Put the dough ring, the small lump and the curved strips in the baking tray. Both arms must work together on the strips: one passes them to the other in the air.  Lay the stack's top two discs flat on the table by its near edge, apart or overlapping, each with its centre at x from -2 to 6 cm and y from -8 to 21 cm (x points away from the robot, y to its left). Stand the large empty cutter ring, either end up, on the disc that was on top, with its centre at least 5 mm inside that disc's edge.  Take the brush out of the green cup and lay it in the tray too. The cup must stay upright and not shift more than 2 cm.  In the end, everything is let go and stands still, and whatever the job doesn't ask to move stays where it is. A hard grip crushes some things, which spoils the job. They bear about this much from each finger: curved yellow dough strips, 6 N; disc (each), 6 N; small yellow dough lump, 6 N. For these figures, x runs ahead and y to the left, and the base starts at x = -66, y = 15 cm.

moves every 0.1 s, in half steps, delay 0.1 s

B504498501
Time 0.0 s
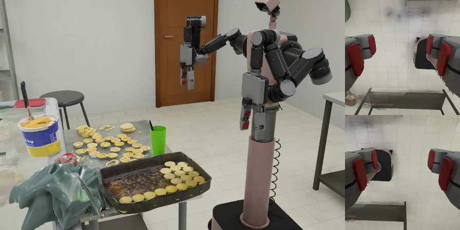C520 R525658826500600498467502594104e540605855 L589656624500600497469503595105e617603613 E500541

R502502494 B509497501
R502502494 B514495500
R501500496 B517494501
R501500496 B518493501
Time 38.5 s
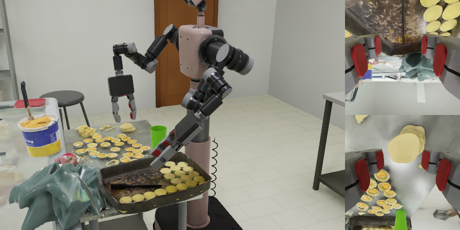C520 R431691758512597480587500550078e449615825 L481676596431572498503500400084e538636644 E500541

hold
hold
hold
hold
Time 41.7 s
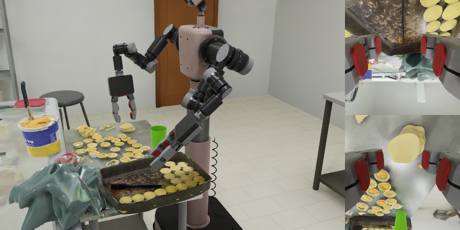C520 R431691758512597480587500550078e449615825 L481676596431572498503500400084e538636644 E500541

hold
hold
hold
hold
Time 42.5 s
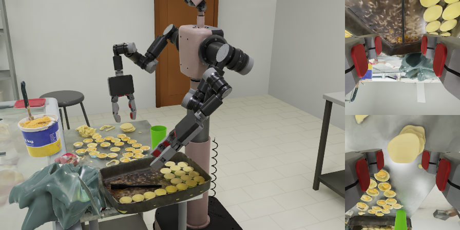C520 R431691758512597480587500550078e449615825 L481676596431572498503500400085e538636644 E500541

hold
hold
hold
hold
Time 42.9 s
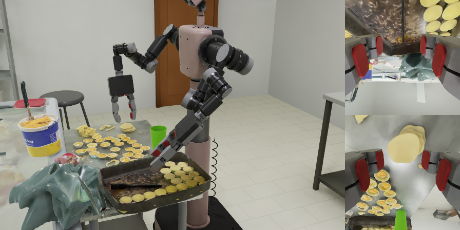C520 R431691758512597480587500550078e449615825 L481676596431572498503500400084e538636644 E500541

hold
hold
hold
hold
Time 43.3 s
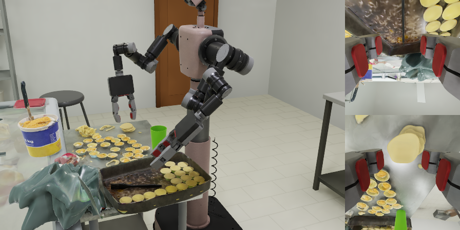C520 R431691758512597480587500550078e449615825 L481676596431572498503500400084e538636644 E500541

hold
hold
hold
hold
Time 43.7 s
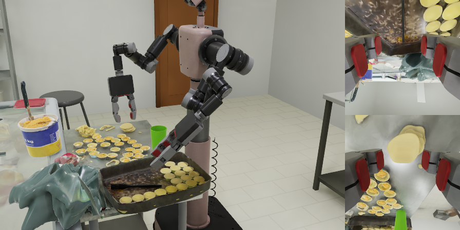C520 R431691758512597480587500550078e449615825 L481676596431572498503500400084e538636644 E500541

hold
hold
hold
hold
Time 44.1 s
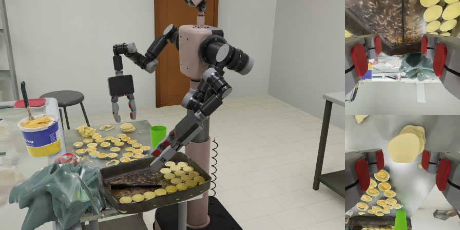C520 R431691758512597480587500550078e449615825 L481676596431572498503500400085e538636644 E500541

hold
hold
hold
hold
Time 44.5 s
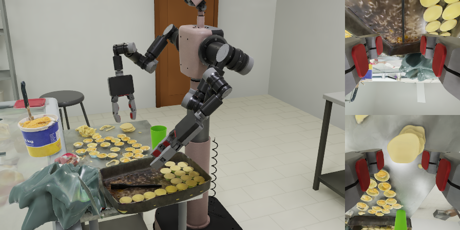C520 R431691758512597480587500550078e449615825 L481676596431572498503500400084e538636644 E500541

hold
hold
hold
hold
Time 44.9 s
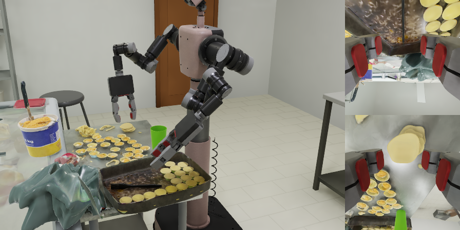C520 R431691758512597480587500550078e449615825 L481676596431572498503500400084e538636644 E500541

hold
R500500500500500500522
R502500501500500500522
R501498503502500501509
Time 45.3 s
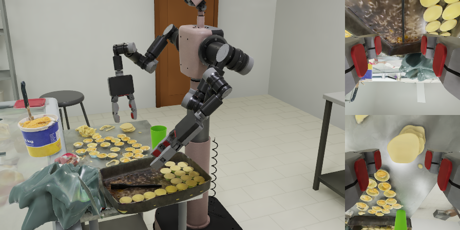C520 R431691758512597480587500550095e449615825 L481676596431572498503500400083e538636644 E500541

R498498499
hold
hold
hold
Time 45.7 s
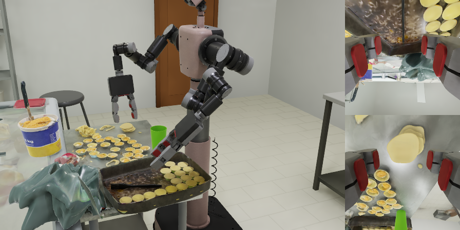C520 R431691758512597480587500550100e449615824 L481676596431572498503500400085e538636644 E500541

hold
hold
hold
hold
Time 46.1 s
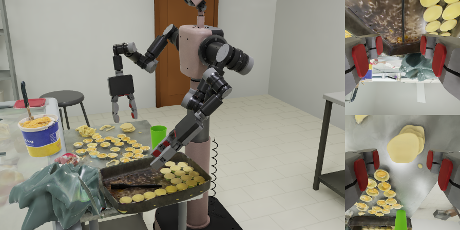C520 R431691758512597480587500550100e449615824 L481676596431572498503500400084e538636644 E500541

hold
hold
hold
hold
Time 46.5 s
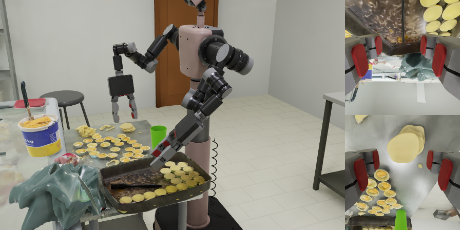C520 R431691758512597480587500550100e449615824 L481676596431572498503500400084e538636644 E500541

R499512502498494499500
R499522502498490499500
R502526501500494500500
R500528500
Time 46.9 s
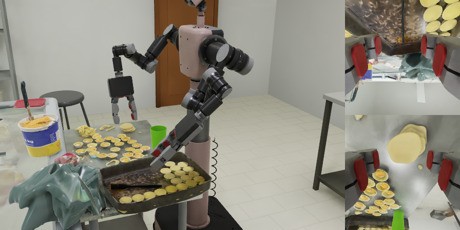C520 R431693757513597479585500553100e449615825 L481676596431572498503500400083e538636644 E500541

R499528502500496500500
R499528502
R500526500
R502524501
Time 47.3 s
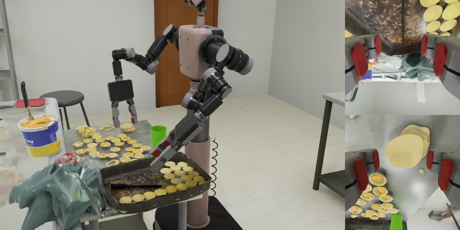C520 R431699757513597480584500555100e450617825 L481676596431572498503500400085e538636644 E500541

R502514501
R502504501500500500491
R500500500500500500491
R499500502500500500496
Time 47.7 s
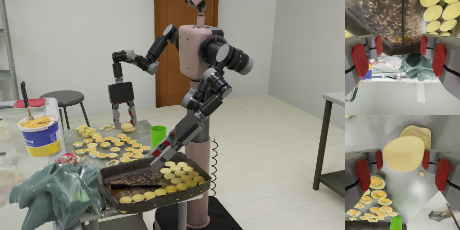C520 R431702757513597480584500555088e451618826 L481676596431572498503500400084e538636644 E500541

R500500500500500500492
hold
R500498500500500500492
R499500502500500500491
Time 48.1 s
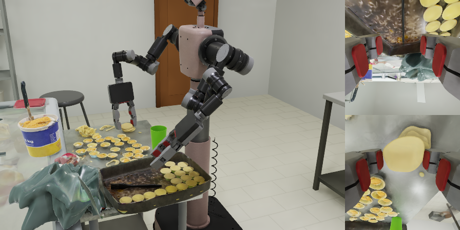C520 R431702757513597480584500555081e451618826 L481676596431572498503500400084e538636644 E500541

hold
R500498500
hold
R500488500
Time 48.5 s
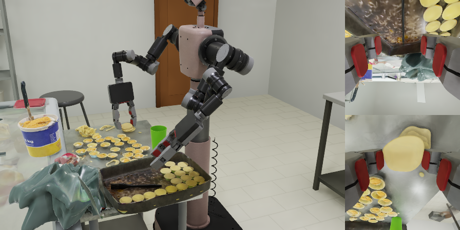C520 R431702757513597480584500555076e451618826 L481676596431572498503500400084e538636644 E500541

R500478500
R498462499
R498450499
R499456497
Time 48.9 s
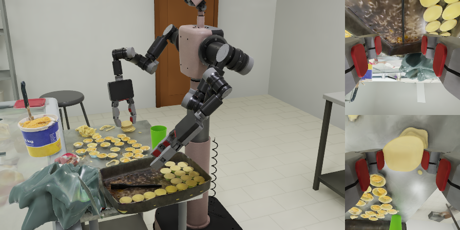C520 R431697758513597481583500555076e450616825 L481676596431572498503500400084e538636644 E500541

R499468497
R500484500
R500494500
hold
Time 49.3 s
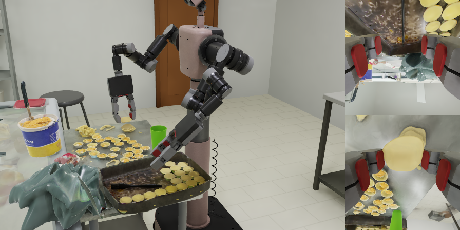C520 R430691758513597480583500555076e449614825 L481676596431572498503500400085e538636644 E500541

hold
hold
hold
hold
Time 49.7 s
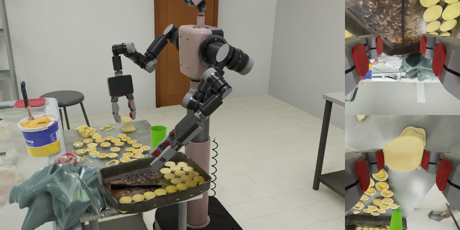C520 R430691758513597480583500555076e449614825 L481676596431572498503500400084e538636644 E500541

hold
hold
hold
hold
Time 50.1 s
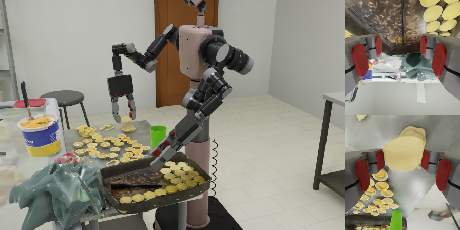C520 R430691758513597480583500555076e449614825 L481676596431572498503500400085e538636644 E500541

hold
hold
hold
hold
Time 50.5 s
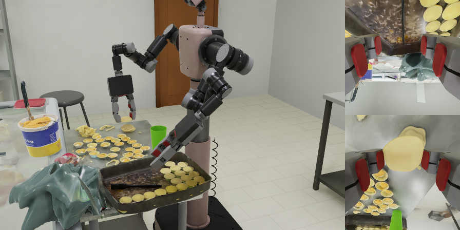C520 R430691758513597480583500555076e449614824 L481676596431572498503500400083e538636644 E500541

R507502492e502500494
R528508469502504501500e507500481
R555512441503508499500e514500465
R579514420503510499500e522498448
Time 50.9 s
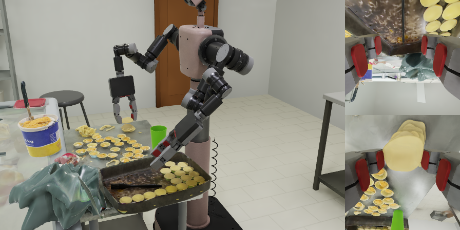C520 R434692754512597481585500552076e450614822 L481676596431572498503500400085e538636644 E500541

R596514408503512499500e529498442
R605510405502512501500e534496440
R606504410499512502500e535494442
R600498420497508501500e534494452
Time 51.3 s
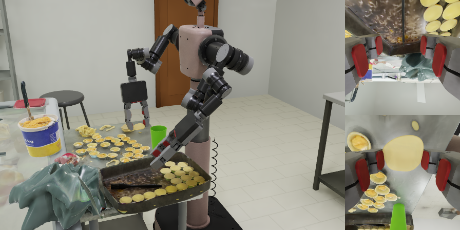C520 R454695735511598481590499543076e456613811 L481676596431572498503500400084e538636644 E500541

R579496438496506501500e528494463
R549496464e515496480
R519498488e507498492
hold
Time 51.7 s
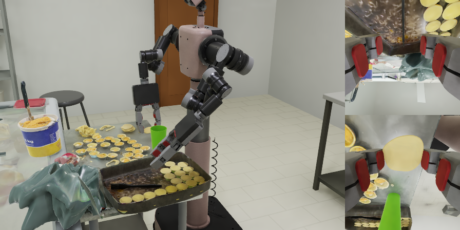C520 R468694723509597478592500540076e461613804 L481676596431572498503500400084e538636644 E500541

hold
hold
hold
hold
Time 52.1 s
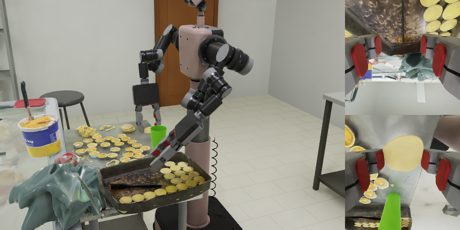C520 R468694723509597478592500540076e461613804 L481676596431572498503500400084e538636644 E500541

hold
hold
R500522500e508512503
R500564500e519534507
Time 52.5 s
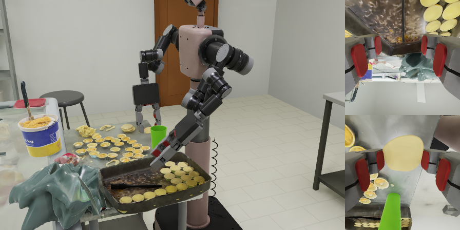C520 R468695723509597478592500540076e461613804 L481676596431572498503500400084e538636644 E500541

R502574501e520536509
R503540503e509518505
R501508503
hold
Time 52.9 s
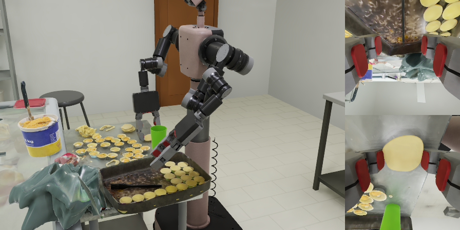C520 R468706724509597479592500539076e464619805 L481676596431572498503500400085e538636644 E500541

hold
hold
hold
hold
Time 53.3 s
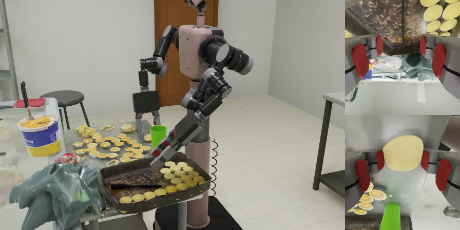C520 R468706724509597479592500539076e464619805 L481676596431572498503500400084e538636644 E500541

hold
hold
hold
hold
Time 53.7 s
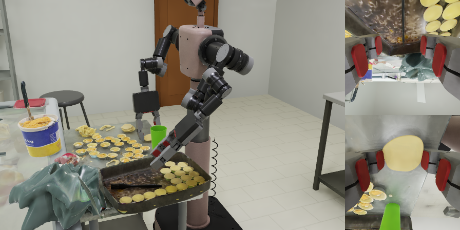C520 R468706724509597479592500539076e464619805 L481676596431572498503500400084e538636644 E500541

hold
hold
hold
hold
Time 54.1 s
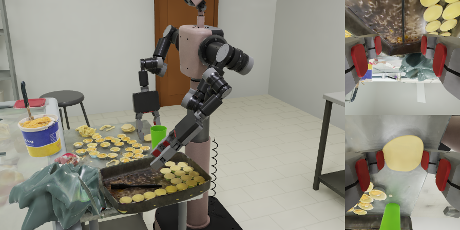C520 R468706724509597479592500539076e464619805 L481676596431572498503500400083e538636644 E500541

hold
hold
hold
hold
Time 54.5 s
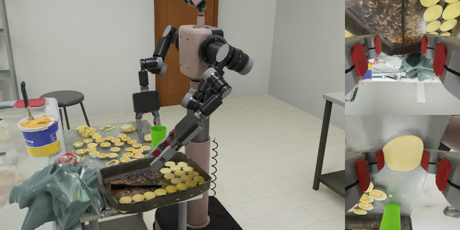C520 R468706724509597479592500539076e464619805 L481676596431572498503500400085e538636644 E500541

hold
hold
hold
hold
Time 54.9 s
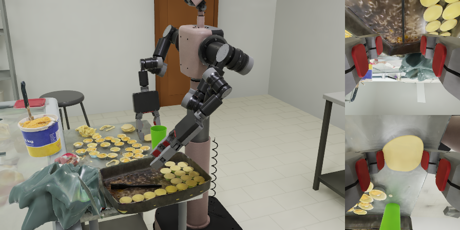C520 R468706724509597479592500539076e464619805 L481676596431572498503500400084e538636644 E500541

hold
hold
hold
hold
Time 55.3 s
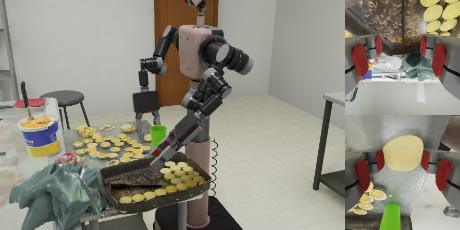C520 R468706724509597479592500539076e464619805 L481676596431572498503500400085e538636644 E500541

R500500500500502500500
R502502501
R502502501502502501511e526516492
R501500498500502500511e531518490
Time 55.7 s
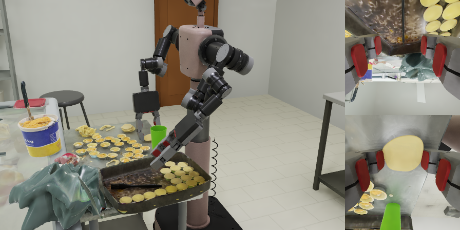C520 R468706724509597479592500539078e465619805 L481676596431572498503500400084e538636644 E500541

R506500496498502499514
R502500501500500500510
R500486500
R500472500
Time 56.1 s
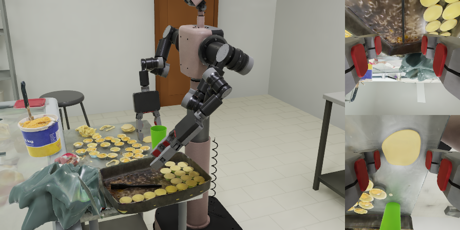C520 R468705724509597478592500539096e468621803 L481676596431572498503500400085e538636644 E500541

R500454500e511494487
R499440497e510488482
R501448496
R501460498
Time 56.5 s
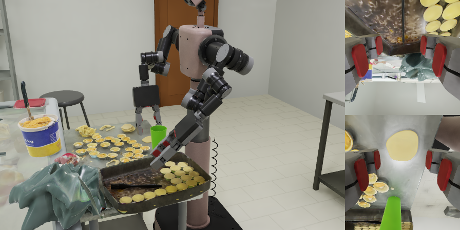C520 R468696724508597479592501539096e469619801 L481676596431572498503500400084e538636644 E500541

R500480500
R499494497
hold
hold
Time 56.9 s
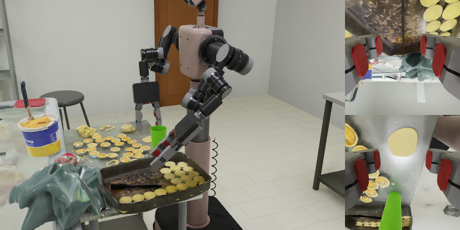C520 R468692724508597479592501539096e468617800 L481676596431572498503500400084e538636644 E500541

hold
hold
hold
hold
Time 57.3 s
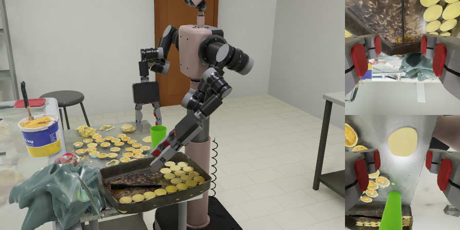C520 R468692723508597478592501539096e468617800 L481676596431572498503500400083e538636644 E500541

hold
hold
hold
hold
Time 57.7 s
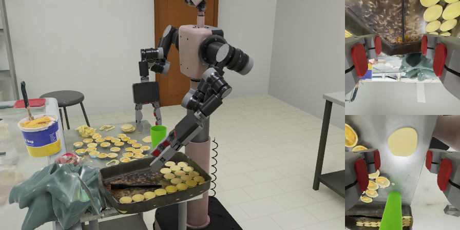C520 R468692723508597478592501539096e469617800 L481676596431572498503500400085e538636644 E500541

hold
hold
hold
hold
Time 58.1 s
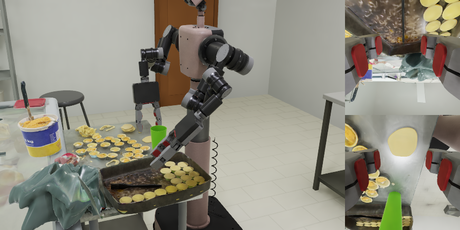C520 R468692723508597478592501539096e469617800 L481676596431572498503500400085e538636644 E500541

hold
hold
hold
hold
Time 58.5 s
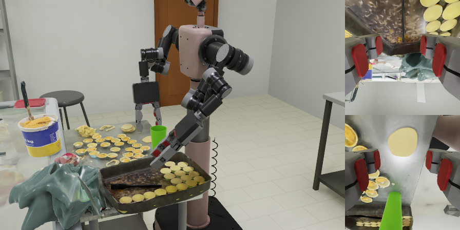C520 R468692723508597478592501539096e469617800 L481676596431572498503500400084e538636644 E500541

hold
hold
hold
hold
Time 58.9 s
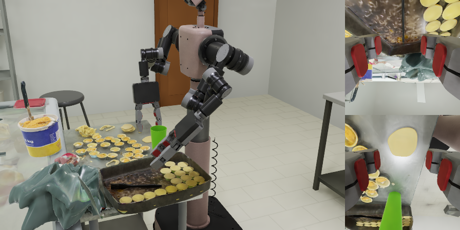C520 R468692723508597478592501539096e469617800 L481676596431572498503500400083e538636644 E500541

hold
hold
hold
hold
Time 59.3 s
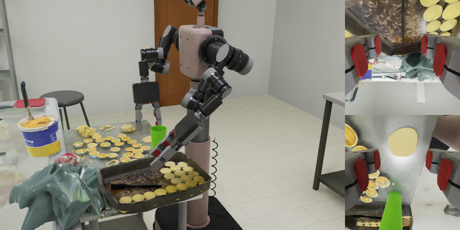C520 R468692723508597478592501539096e469617800 L481676596431572498503500400085e538636644 E500541

hold
hold
hold
hold
